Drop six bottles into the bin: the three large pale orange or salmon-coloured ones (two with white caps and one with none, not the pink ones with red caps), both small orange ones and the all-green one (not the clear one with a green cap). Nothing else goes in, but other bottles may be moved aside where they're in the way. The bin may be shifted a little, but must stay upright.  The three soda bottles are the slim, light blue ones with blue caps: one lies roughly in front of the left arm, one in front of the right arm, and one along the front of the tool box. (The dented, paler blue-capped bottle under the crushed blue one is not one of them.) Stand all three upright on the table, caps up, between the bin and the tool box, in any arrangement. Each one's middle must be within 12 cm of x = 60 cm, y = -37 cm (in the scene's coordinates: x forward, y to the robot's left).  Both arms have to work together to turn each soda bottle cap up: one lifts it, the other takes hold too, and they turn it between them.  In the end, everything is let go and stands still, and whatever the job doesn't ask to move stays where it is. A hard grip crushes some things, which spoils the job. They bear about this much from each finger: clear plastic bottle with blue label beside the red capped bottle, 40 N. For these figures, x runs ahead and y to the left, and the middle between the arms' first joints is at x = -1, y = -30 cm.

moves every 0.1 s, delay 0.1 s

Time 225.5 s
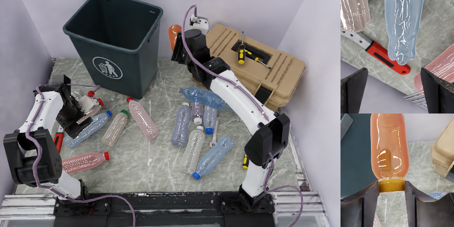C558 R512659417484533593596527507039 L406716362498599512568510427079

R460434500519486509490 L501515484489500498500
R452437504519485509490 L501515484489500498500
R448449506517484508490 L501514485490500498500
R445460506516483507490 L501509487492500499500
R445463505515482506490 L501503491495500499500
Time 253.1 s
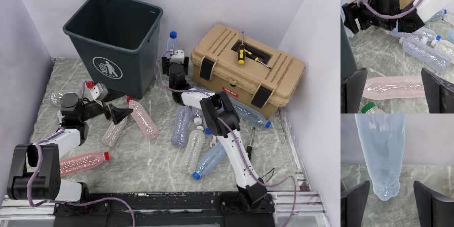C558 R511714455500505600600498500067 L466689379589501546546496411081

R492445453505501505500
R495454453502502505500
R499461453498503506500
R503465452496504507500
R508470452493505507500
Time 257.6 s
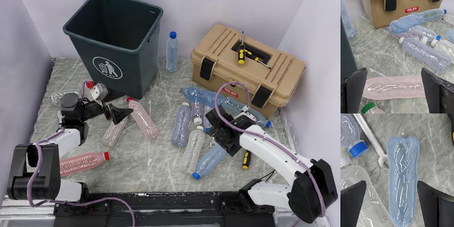C558 R557717351528585544570513430077 L466689379589501546546496411081

R508507490495498496500
R508506490495498496500
R508506489494498496500
R508506489494498496500
R508506489494498496500
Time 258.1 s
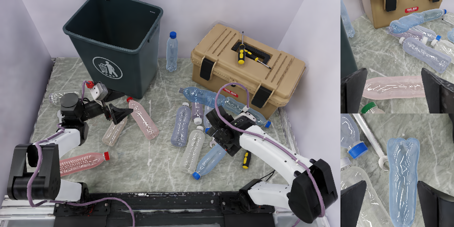C558 R557717351528585545570514430077 L466689379589501546546496411081

R507505490495498497500
R505503492496499498500
R503501496
hold
hold
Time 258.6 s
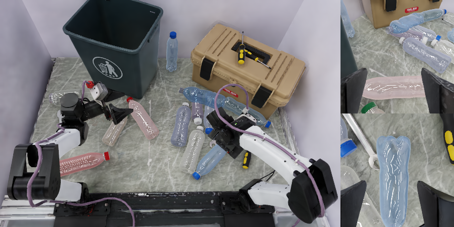C558 R559719348530587540572508431077 L466689379589501546546496411081

R499499501
R498499502
R499499502
R499499502
R499499501
R499499502
R499499502
R499499501
R499502502
R500505503
R502514504502501500500
R505523505
R506532506
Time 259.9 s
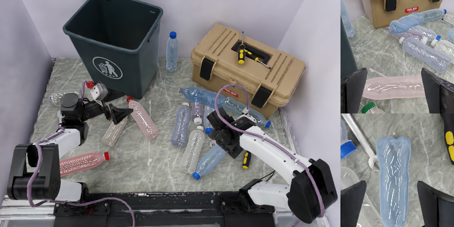C558 R560721349530586540571508430077 L466689379589501546546496411081

R505535511
R502531513
R499526514503499501500
R497517513503498501500
R497513511503498501500
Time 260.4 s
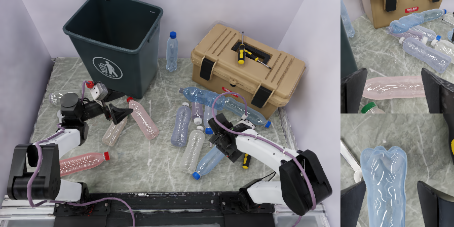C558 R562733350532587539570506429077 L466689379589501546546496411081

R498508507 L502500499499499499500
R499505504 L504501498498498498500
R499503502 L511501495494495494500
R500503501 L517502491491493492500
R500503500500500500460 L523503486487490488500
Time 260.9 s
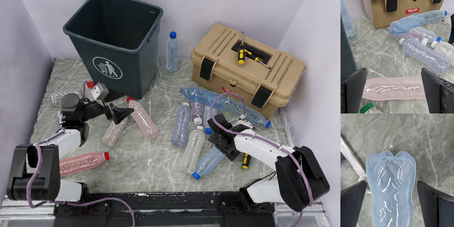C558 R562735352530586541571508430077 L467689378588500548548493412081

R501503500500500500460 L524502487486487486500
R501502499500500500460 L523501488485484484500
R501501499499500500460 L522501491485483483500
R502498498499500500460 L519500493485482482500
R502495496499500500460 L516499494486481482500
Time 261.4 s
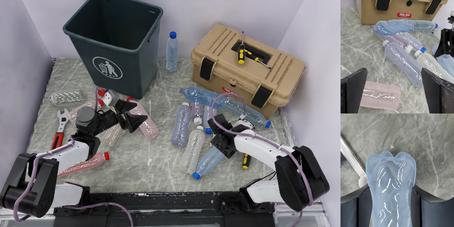C558 R562735352530586541571509430047 L478691371583499555553473420081

R504488493 L514499494486482482500
R506481490 L513497494487482482500
R509469490500501500490 L511497495488482482500
R510460493500503500490 L511497494488482482500
R510453503501508500490 L510498493489482481500
